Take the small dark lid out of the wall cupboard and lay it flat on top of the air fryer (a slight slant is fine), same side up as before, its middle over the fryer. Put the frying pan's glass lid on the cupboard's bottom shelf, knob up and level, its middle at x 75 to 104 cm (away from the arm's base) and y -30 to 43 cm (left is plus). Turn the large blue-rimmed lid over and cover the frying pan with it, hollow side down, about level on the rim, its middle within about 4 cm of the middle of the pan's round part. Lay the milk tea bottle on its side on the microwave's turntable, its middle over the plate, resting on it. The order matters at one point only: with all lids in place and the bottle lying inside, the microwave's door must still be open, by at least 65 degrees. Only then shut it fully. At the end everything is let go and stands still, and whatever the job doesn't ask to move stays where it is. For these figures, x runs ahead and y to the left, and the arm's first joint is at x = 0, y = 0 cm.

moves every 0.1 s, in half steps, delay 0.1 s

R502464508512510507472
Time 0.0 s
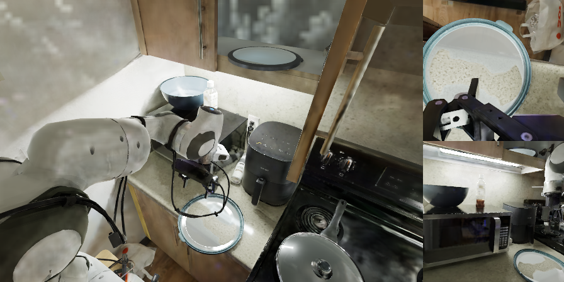C537 R483664382483598490411489545088e432563292

R504430518524520514472
R509396525535528520475
R511374525541532521485
R509364521542532524495
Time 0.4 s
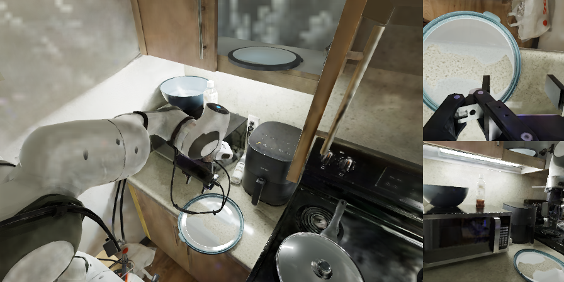C537 R485655386476597506418476553059e431563288

R503364520544530524500
R501366519541530525500
R500370521541530525500
R500370521540530527500
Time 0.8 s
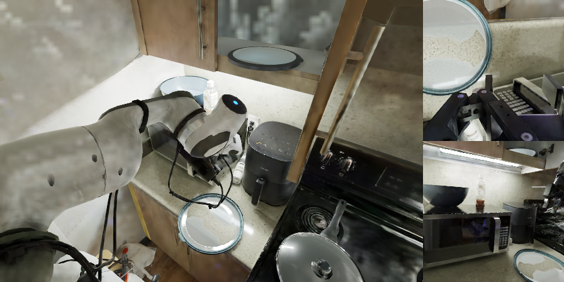C537 R486636390468589532431455557060e428564280

R500372521540530527500
R504372521538532526500
R509374521539532524500
R515378522540534523500
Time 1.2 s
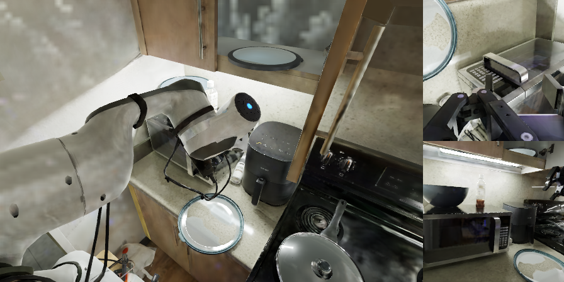C537 R487618394464576554447436555060e425565274

R520382522540536523500
R525388521540536523500
R527394517541538521500
R533400514541538521500
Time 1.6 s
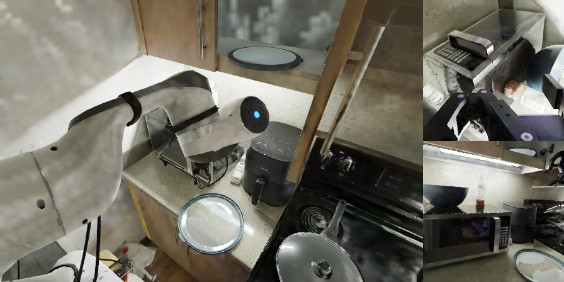C537 R492598399470556577465418546060e422567268

R534406510541538521500
R539410508540538518500
R543414506540540518500
R550422505539540517500
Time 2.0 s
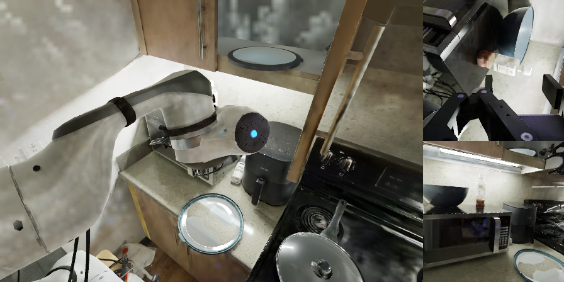C537 R499586401481539590478409534060e421569265

R554426505540540515500
R562434505537540512500
R567440503536540509500
R572446502536542506500
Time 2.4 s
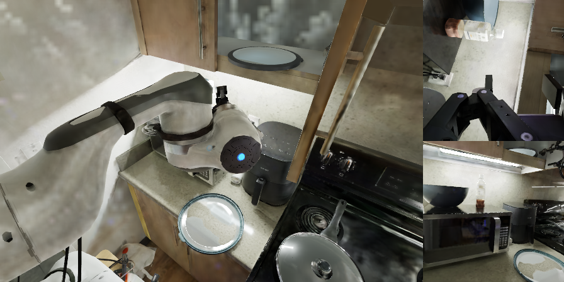C537 R511573402502516599492402517060e420570262

R574450503534542505500
R578450507534542505500
R583448515532540504500
R577450530526532503500
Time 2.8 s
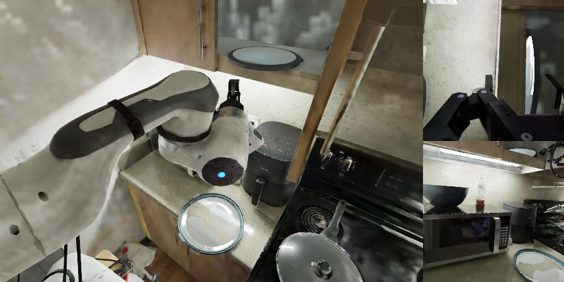C537 R522566402522499597498400499060e422569264

R567456540518524501500
R557462546510518499500
R545468542506514497500
R536472538504510497500
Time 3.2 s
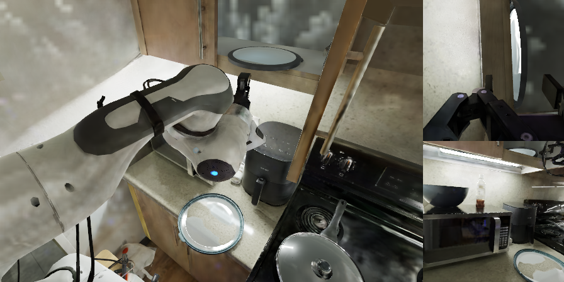C537 R528562406530493595499400493060e425567268

R529476535501508498500
R523480529501506498500
R518482529
R517484528
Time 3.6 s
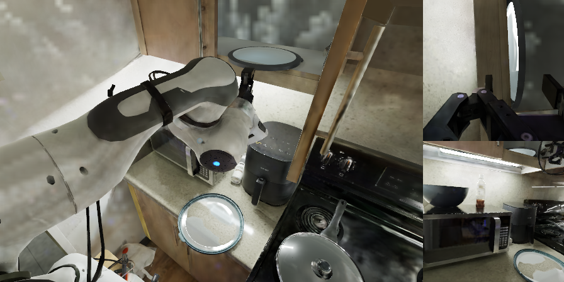C537 R530560409531492595499400492060e427565273

R517484528
R516484525
R514486519
R512488516
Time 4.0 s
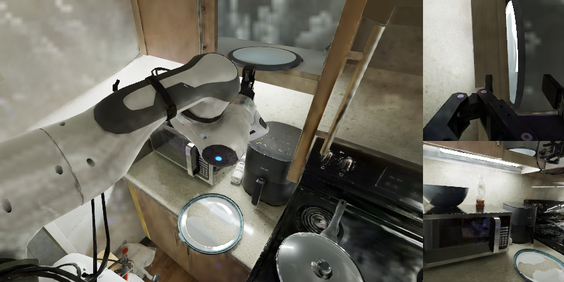C537 R531560412531492595499400492060e428565275

R509490512
R507490508
R507490508
R507490508
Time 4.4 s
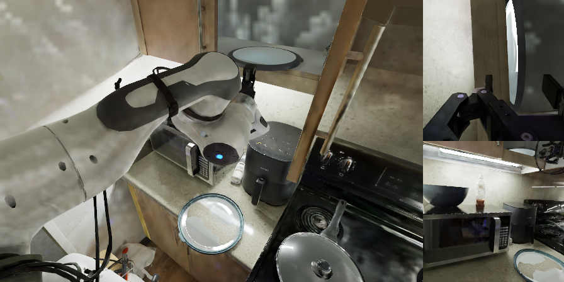C537 R532559412532492595499400492060e428564276

R505492507
R504496505
R503498502
hold
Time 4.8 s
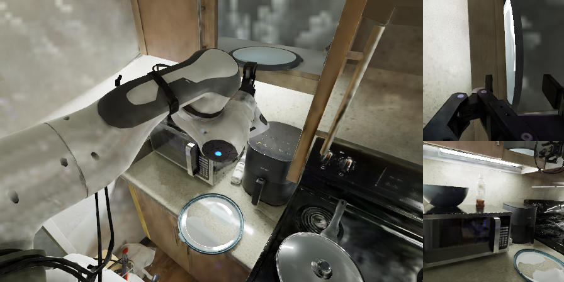C537 R532558413533492594498400492060e429564277

hold
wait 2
R509488521
R518478545
R521478556
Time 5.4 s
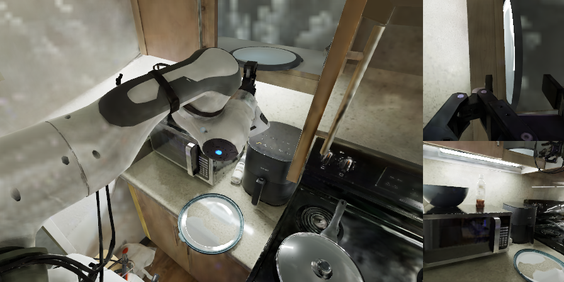C537 R533557414533491594497400492060e430564279

R524486559
R521494544
R515498527
R509498512501502503460
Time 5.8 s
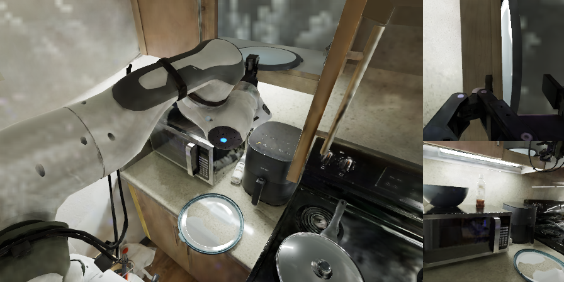C537 R536556422533491594496400492058e432563284

R505496503501502503460
R502496501501500503460
R500496500501500503460
R500498500501500503463
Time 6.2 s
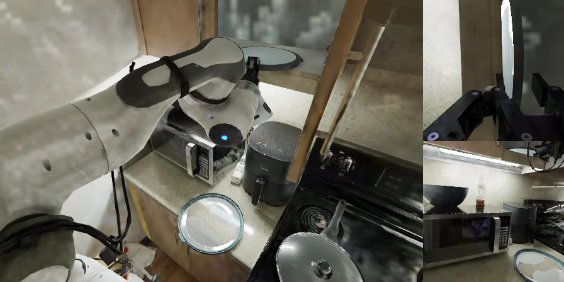C537 R536555422533491594497400492027e433563285

R500500500501500503473
R500502500501500503483
R500502500501500503489
R500502500499500502489
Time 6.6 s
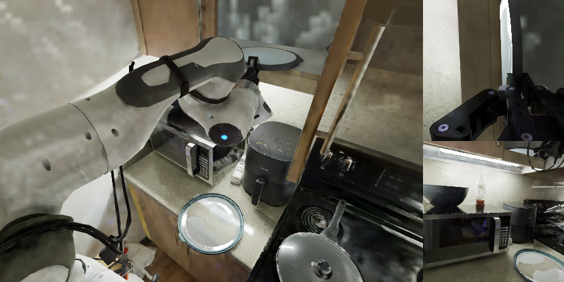C537 R536555422533491594497400492011e433563285

R500502500499500502489
hold
hold
hold
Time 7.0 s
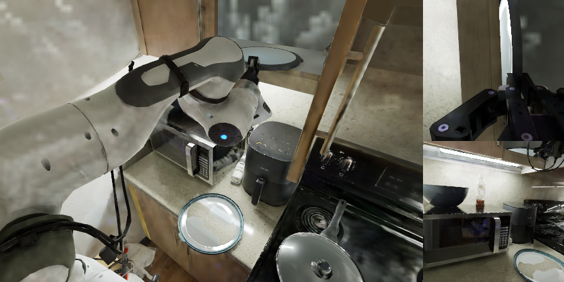C537 R536555422533491594498400491011e433563285

hold
R497478477509498496490
R493452455518498492490
R478448428522494489490
R461450409522490485490
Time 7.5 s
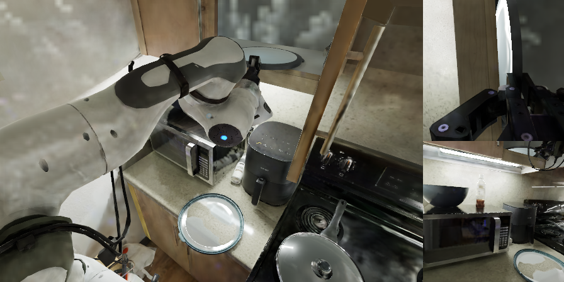C537 R536551418534487593498401487011e431563282

R445468398519484486490
R432482393518482485490
R423492392515480486490
R419498395512478484490
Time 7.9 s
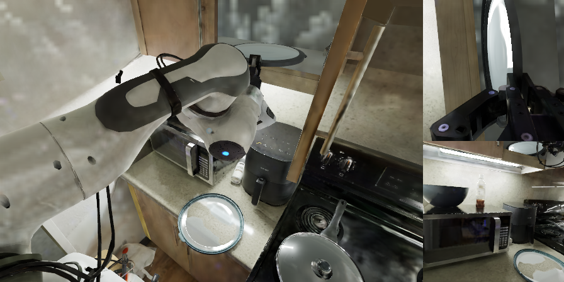C537 R531548406528480594495402481011e427566272

R416502396512478484490
R416506396512478486490
R414516399513478489490
R413524401512480491490
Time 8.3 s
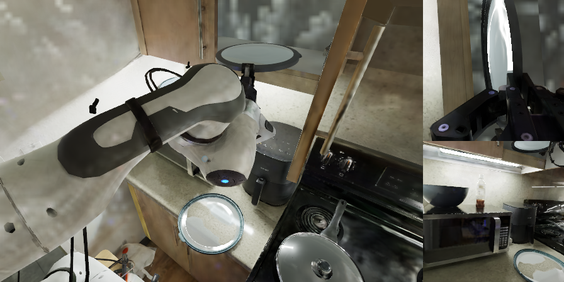C537 R525548394522476595491403478011e421570261

R413538410510484494490
R413550414508486498490
R417562428508490502490
R421572437507494504490
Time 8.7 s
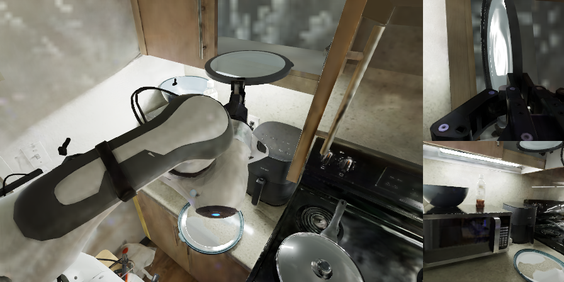C537 R516556383520475595492403476011e413578250

R428582453504500505490
R433588465503504506490
R448590478503508506490
R461592487502510505490
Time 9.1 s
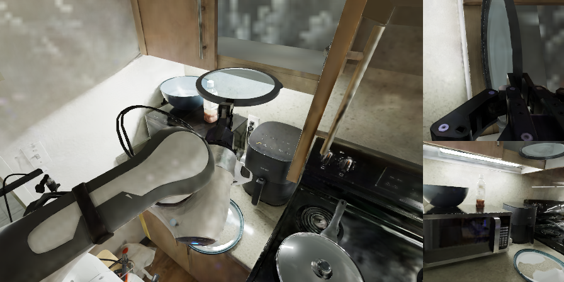C537 R511568379523477595497403478011e408583246

R481592496501512503490
R496590503501512503490
R512584511500510500490
R526580519501508498490
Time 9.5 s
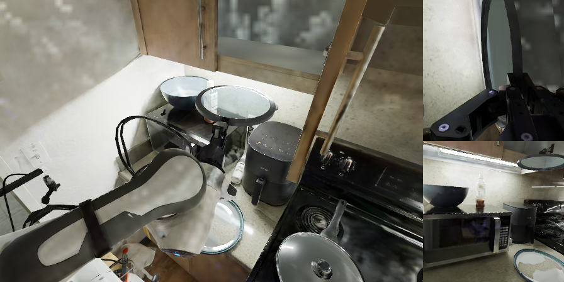C537 R510583379530481593501402480011e405583247

R538574526502506497490
R547568531503504495490
R557562534504504493490
R564558534506504494490
